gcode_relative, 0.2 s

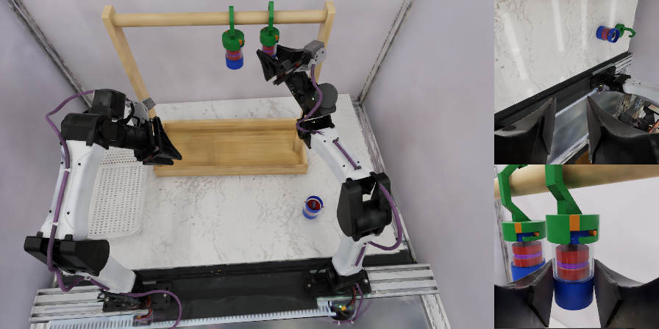R 518 -122 473, 65 51 56, 62 -79 0, 40. L 307 148 317, 27 -62 -73, -3 -77 64, 33. Camera -105 -36 965, 50 -2 -87, -6 -100 -1

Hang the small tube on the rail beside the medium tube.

T1 G91 G1 X0.0 Y0.0 Z0.0 A0.0 B0.0 C0.0 S0.0
T2 G91 G1 X0.0 Y0.0 Z0.0 A0.0 B0.0 C0.0 S33.7
